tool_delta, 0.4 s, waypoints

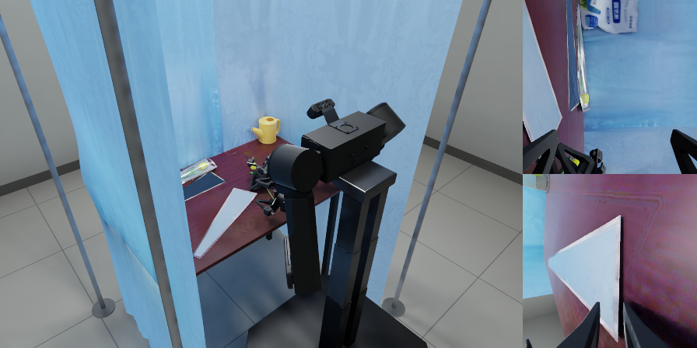R -41 1024 1389, -65 53 -55, 22 82 53, 20. L -12 917 1222, -89 -2 46, 2 -100 -1, 99. Camera 1045, 0 56 83, 100 0 0

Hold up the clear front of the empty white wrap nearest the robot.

R498495507500500500499 L500500500500500500500
